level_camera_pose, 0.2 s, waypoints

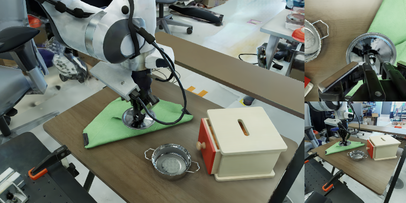R -37 488 545, -1 100 1, -71 -1 71, 17. Camera 557, 0 63 77, 100 0 0
R491622386499600501429499571017

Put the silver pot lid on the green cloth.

R487623398500600500430500572000
